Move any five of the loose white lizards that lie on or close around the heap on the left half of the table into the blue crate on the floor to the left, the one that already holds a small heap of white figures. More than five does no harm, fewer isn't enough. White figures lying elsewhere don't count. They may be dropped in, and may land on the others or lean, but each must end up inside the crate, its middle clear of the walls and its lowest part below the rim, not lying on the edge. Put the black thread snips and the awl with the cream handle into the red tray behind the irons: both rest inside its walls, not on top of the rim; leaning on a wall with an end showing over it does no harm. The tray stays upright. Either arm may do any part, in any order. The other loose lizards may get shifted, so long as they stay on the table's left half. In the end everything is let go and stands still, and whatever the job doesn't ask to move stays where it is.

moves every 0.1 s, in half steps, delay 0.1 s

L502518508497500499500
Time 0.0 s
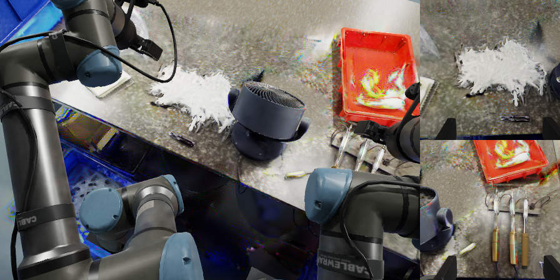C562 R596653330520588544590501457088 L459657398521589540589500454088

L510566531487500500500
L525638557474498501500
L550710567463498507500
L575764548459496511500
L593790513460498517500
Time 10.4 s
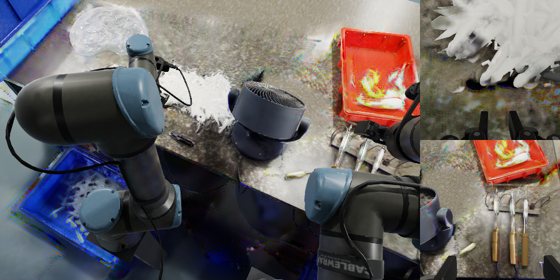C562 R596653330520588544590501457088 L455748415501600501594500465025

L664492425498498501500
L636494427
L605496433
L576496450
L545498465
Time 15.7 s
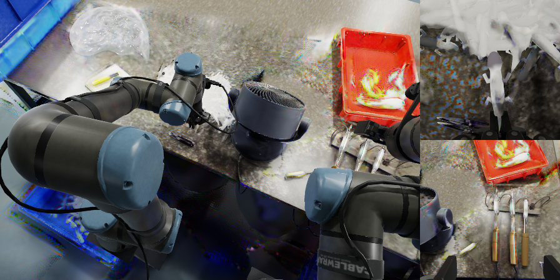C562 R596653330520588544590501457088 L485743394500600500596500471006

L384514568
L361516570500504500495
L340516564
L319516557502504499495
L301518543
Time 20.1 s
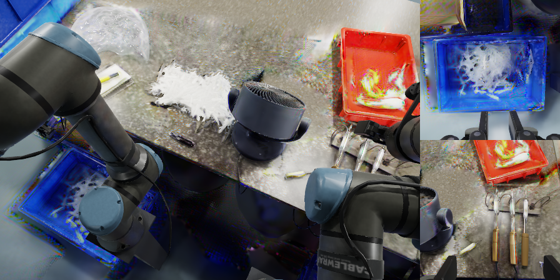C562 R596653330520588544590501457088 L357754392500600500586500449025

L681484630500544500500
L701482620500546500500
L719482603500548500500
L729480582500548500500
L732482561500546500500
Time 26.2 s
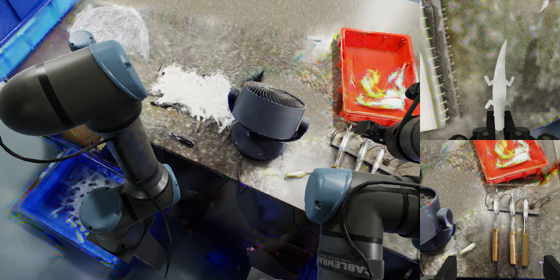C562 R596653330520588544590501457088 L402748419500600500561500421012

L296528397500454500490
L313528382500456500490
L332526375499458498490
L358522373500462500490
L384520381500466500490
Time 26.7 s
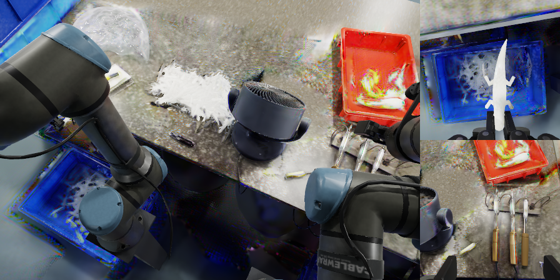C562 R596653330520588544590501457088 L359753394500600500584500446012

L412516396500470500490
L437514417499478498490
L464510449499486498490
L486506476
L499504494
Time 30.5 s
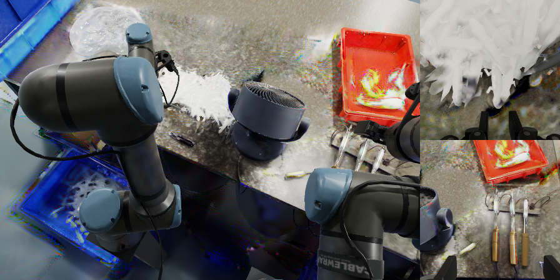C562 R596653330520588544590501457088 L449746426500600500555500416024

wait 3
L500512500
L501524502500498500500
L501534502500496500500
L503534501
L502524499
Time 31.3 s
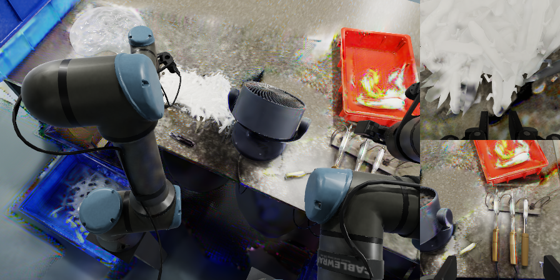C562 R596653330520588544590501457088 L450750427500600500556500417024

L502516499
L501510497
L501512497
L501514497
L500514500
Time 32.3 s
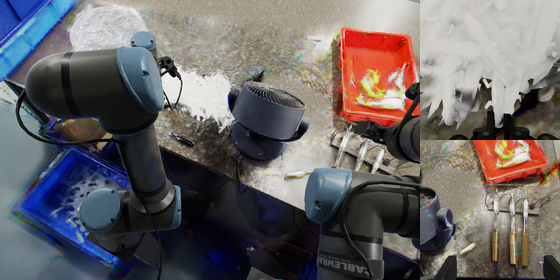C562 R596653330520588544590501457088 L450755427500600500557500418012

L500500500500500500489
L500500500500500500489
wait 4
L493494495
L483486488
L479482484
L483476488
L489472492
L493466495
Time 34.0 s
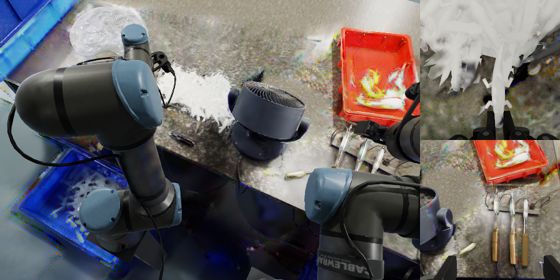C562 R596653330520588544590501457088 L446744424500600499557499418012

L497490499
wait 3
L490500503
L458504505500496500490
L411510503500488500490
L363518498500480500490
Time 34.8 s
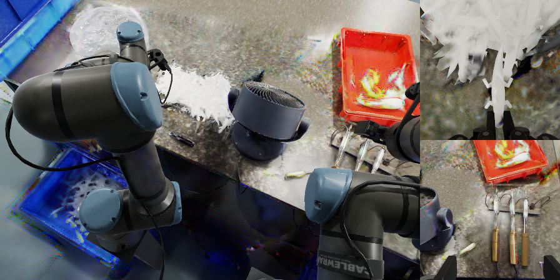C562 R596653330520588544590501457088 L441743424500600500558500419012

L328524486500476500490
L301528470500472500490
L284530449500470500490
L275532425499466498490
L278532401499466498490
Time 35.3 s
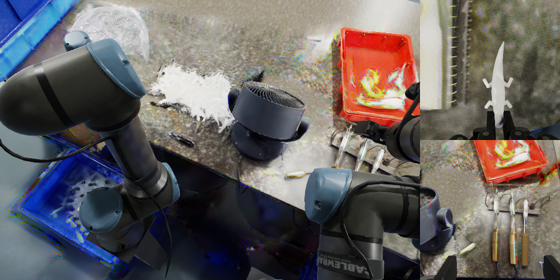C562 R596653330520588544590501457088 L399748418500600500574500432012

L291530381499466498490
L311528367500468500490
L336526364500470500490
L364526366500472500490
L396522382500478500490
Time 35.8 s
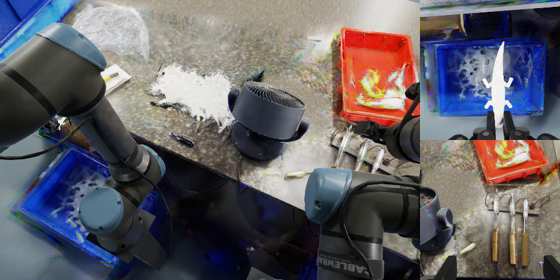C562 R596653330520588544590501457088 L355754391500600500588500453012

L427516404500482500490
L460510440499490498490
L484506472
L499504494
hold
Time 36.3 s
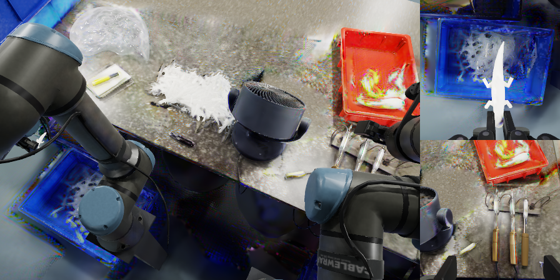C562 R596653330520588544590501457088 L342756375500600500593500463012

hold
hold
L500494500500500500514
L500488500500500500513
L500490500501500502513
L498494501501500502505
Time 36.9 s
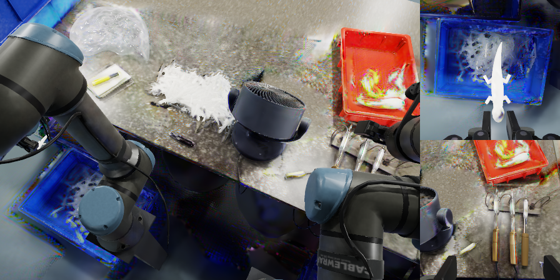C562 R596653330520588544590501457088 L342755375501600500593499463022

hold
hold
hold
hold
hold
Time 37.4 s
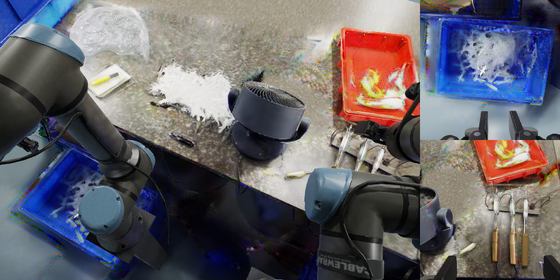C562 R596653330520588544590501457088 L342755375500600500593500463025

hold
hold
L505500506500502500500
L519498526500512500500
L541496558500526500500
L567492588500542500500
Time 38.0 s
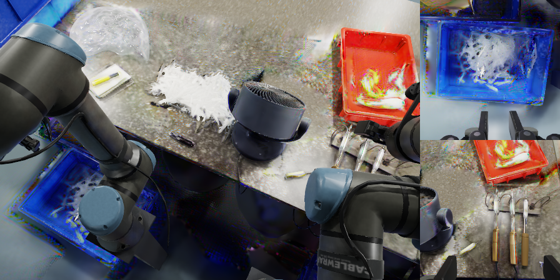C562 R596653330520588544590501457088 L344755378500600500591500459025

L592490611500554500500
L620490624499564498500
L646488631500572500500
L672488630500580500500
L695488623500584500500
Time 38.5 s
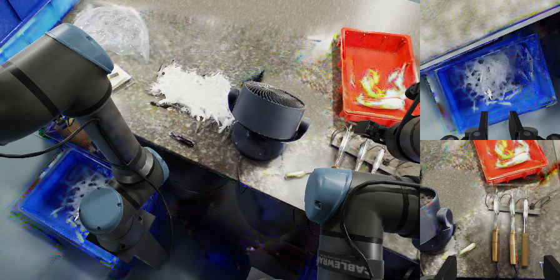C562 R596653330520588544590501457088 L369752403500600500563500422025

L713486610500586500500
L728486589500586500500
L733486567500586500500
L731486546498584501500
L721486524498578501500
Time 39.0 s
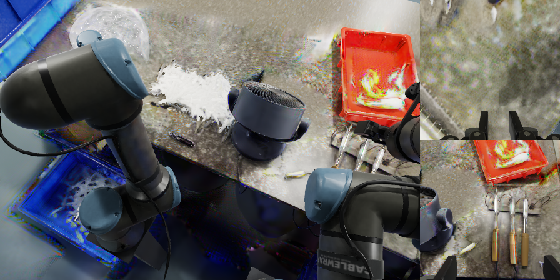C562 R596653330520588544590501457088 L418749425500600500500500400025

L700488505498570501500
L678490491500562500500
L646492485500552500500
L609496482500538500500
L567498487500524500500
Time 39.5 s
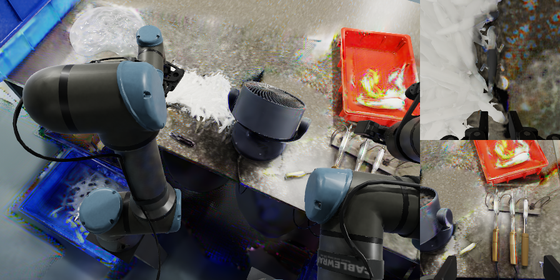C562 R596653330520588544590501457088 L459746425500600500452500412025

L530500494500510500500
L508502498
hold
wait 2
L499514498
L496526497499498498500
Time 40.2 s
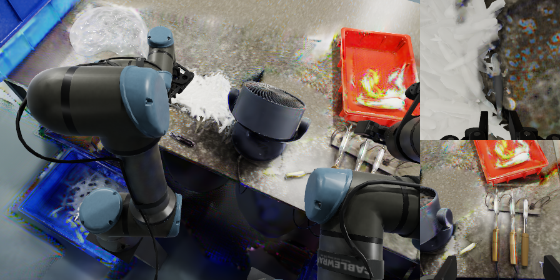C562 R596653330520588544590501457088 L465746424500600500446500416025

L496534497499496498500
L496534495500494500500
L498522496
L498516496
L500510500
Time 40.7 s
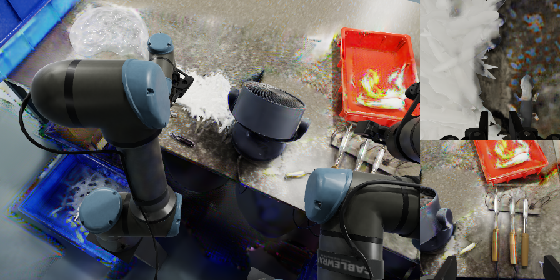C562 R596653330520588544590501457088 L464752424500600501448500415025

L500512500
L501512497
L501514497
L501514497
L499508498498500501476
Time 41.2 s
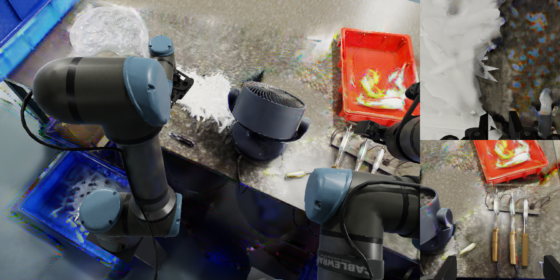C562 R596653330520588544590501457088 L465754424500600501448500415025

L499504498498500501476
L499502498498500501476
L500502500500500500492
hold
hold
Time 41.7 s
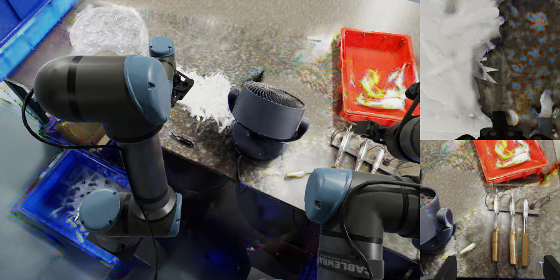C562 R596653330520588544590501457088 L465755424500600500448500415000

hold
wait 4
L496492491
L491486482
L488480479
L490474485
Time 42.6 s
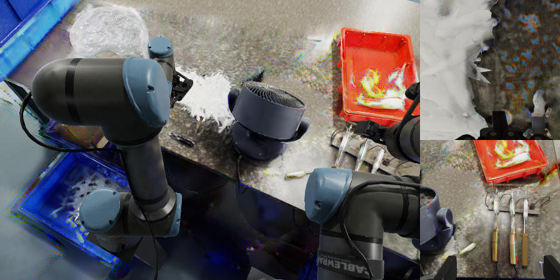C562 R596653330520588544590501457088 L464754422500600500448499415000

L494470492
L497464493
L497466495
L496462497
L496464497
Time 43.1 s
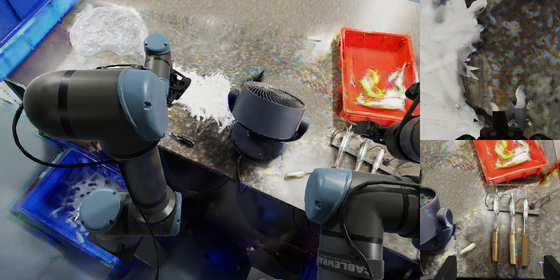C562 R596653330520588544590501457088 L462748419500600499448499415000

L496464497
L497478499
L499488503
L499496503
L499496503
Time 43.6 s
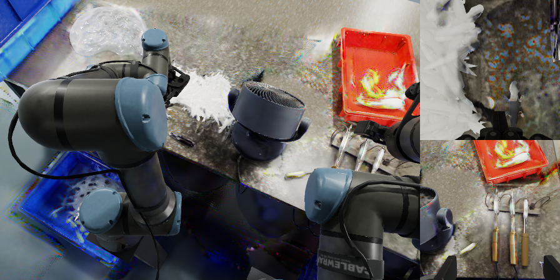C562 R596653330520588544590501457088 L462743418500600500448499415000

L499496503
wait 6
L502506490500500500528
L506512479500500500528
L506518471500500500528
L507520470500498500515
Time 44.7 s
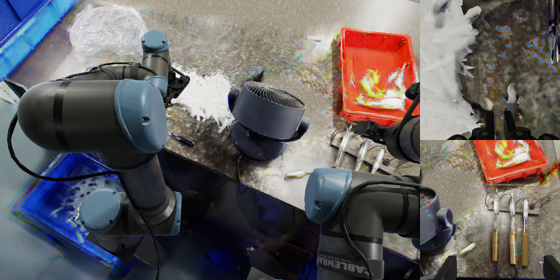C562 R596653330520588544590501457088 L462744416500600500448500415020

L506520471
L507516477
L505520482
L505526487
L504534485
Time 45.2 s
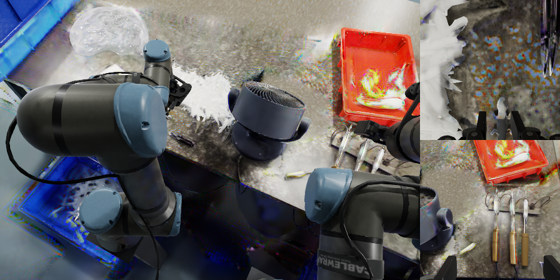C562 R596653330520588544590501457088 L463747411500600500449500414029

L505532487
L504524489
L502518495
L501514497
L501514497
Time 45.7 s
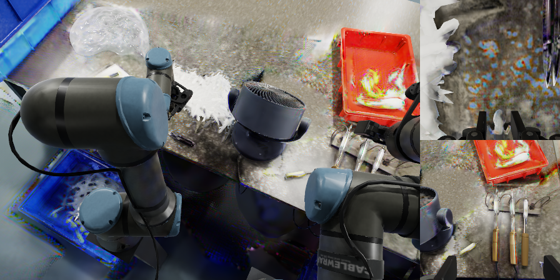C562 R596653330520588544590501457088 L464752410500600500449500414029

L501514497
L500514496
L500510496500500500472
L500506496500500500472
L501504497500500500472
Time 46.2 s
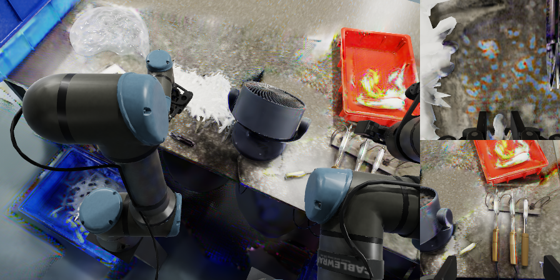C562 R596653330520588544590501457088 L464754410500600500449500414020

L499504498499500498488
L499504498497500499489
L499502498498500501489
L499502498498500501489
hold
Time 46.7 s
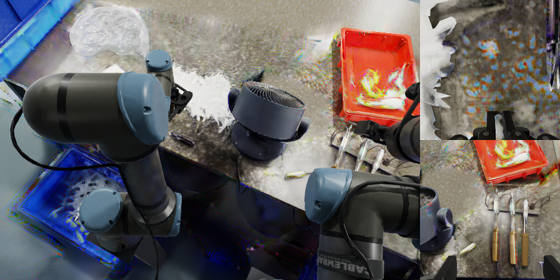C562 R596653330520588544590501457088 L464755410500600500449500414012

hold
hold
hold
L498490496
L497478495
L497468493
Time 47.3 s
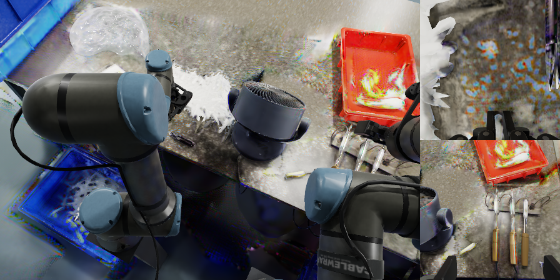C562 R596653330520588544590501457088 L464754409500600499449500414012

L499468498
L496468497
L492468497
L489466496
L489466496
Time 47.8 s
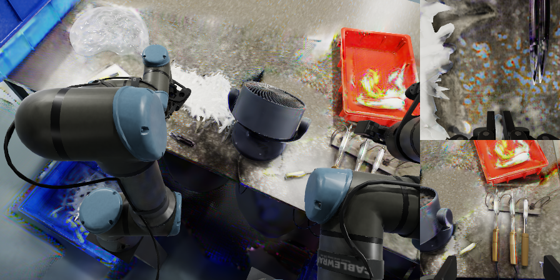C562 R596653330520588544590501457088 L463747408500600499449500414012

L489466496
L492474497
L496484500
L501494502
L499496503
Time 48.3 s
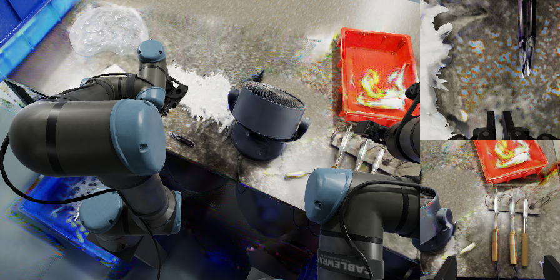C562 R596653330520588544590501457088 L461742407500600499449500414012

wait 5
L493500503501496502490
L468504511500486500490
L429508523500472500490
L389514532500456500490
L356518532500442500490
L323520526500430500490
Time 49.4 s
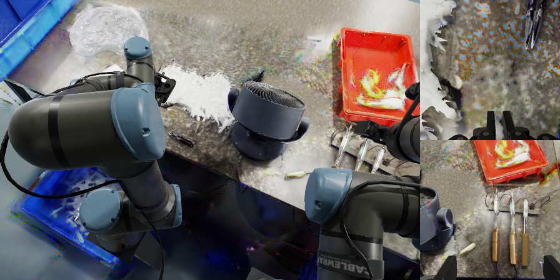C562 R596653330520588544590501457088 L447743411500600500466500406012

L298522514500422500490
L282524495500418500490
L269528472500412500490
L268528448500410500490
L275528425500410500490
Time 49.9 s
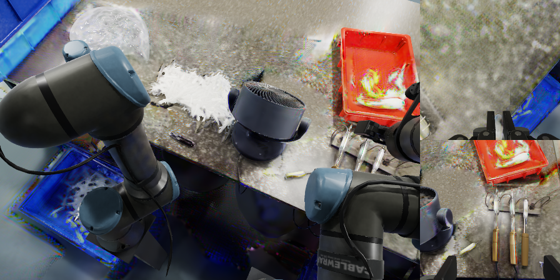C562 R596653330520588544590501457088 L400748411500600500528500404012

L287528405500412500490
L306526390500418500490
L331524386500424500490
L359522388500434500490
L389520400500444500490
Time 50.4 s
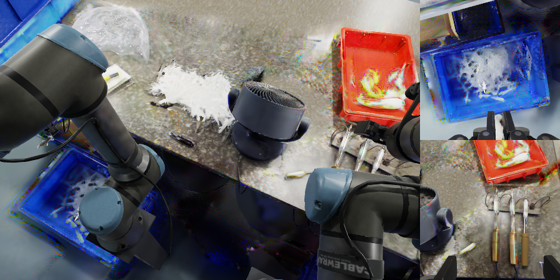C562 R596653330520588544590501457088 L356754388500600500581500441012

L422514418500458500490
L452510448500474500490
L480504477500488500490
L496504495
hold
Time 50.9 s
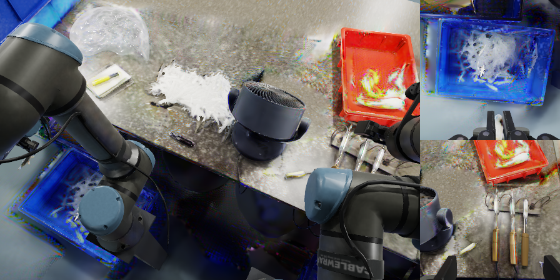C562 R596653330520588544590501457088 L342756375500600500593500463012

hold
hold
L499496498500500500540
L499488498500500500540
L500490500500500500540
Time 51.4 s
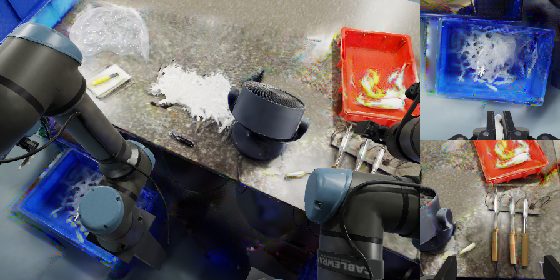C562 R596653330520588544590501457088 L342756375500600500593500463012

L500494500500500500540
L500500500500500500540
L500500500500500500539
L500500500500500500527
L500500500500500500514
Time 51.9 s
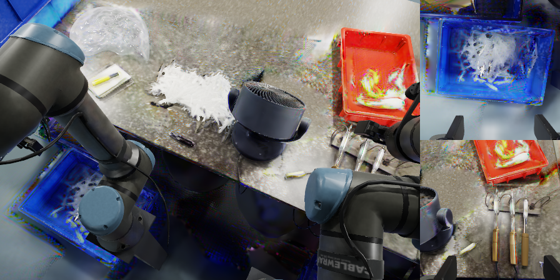C562 R596653330520588544590501457088 L342755375500600500593500463080

hold
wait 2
R500506504501502502500
R497524517500506504500
R493552532499514512500
R490580547497520517500
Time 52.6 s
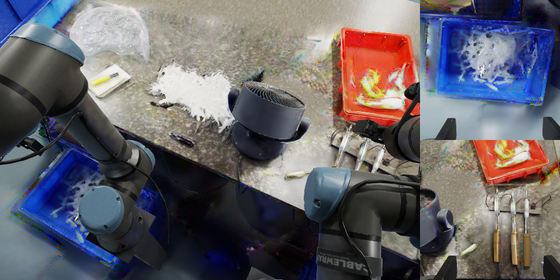C562 R596655332519588544589503455088 L342755375500600500593500463088

R485606556495528522500
R481628561494534525500
R474648557493538528500
R471662550492542529500
R468670535490544529500
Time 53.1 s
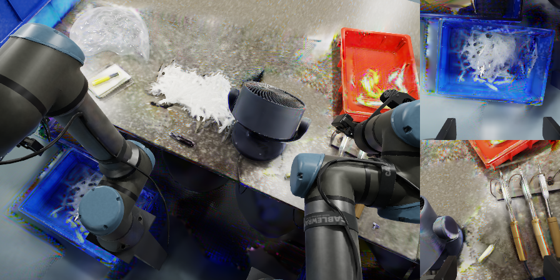C562 R593678343513592538576515437088 L342755375500600500593500463088

R467672523489548528500
R463670507489548528500
R462662494488548526500
R462648481487544524500
R465634473487540520500
